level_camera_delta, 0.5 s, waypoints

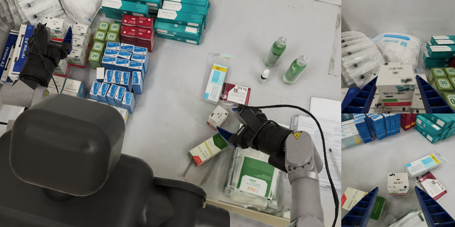R 177 1224 347, -58 64 51, 66 0 75, 73. L -363 1197 647, 18 29 94, 98 0 -19, 71. Camera 1338, 0 96 29, 100 0 0

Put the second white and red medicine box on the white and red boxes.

R481528518501497500501 L490473451500500500501
